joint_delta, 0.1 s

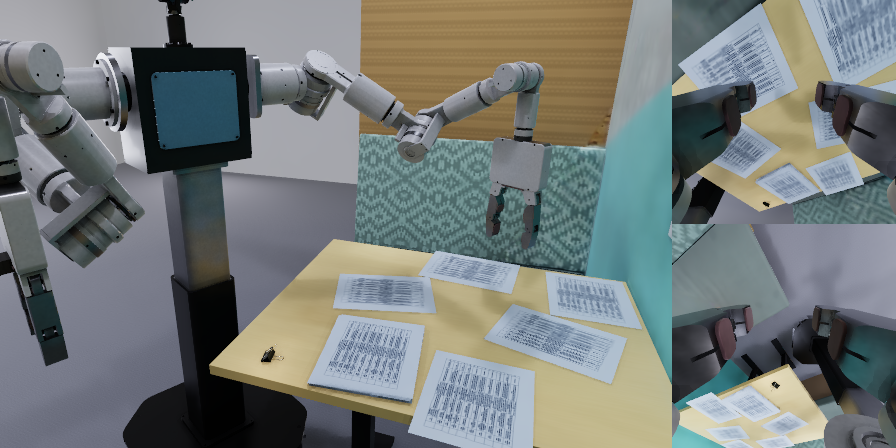R joints 154 -107 -62 -99 121 -143 -142, 356 -437 201, 0 2 -100, -100 3 0, 101. L joints -140 -57 105 -72 -37 116 -89, 546 699 158, 0 0 -100, 100 -8 0, 102. Torso joints 314. Base. Head 16 51. Camera 1218 -512 672, -72 60 -34, 64 77 0

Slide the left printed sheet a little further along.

L502505479567529456427500 B500500500
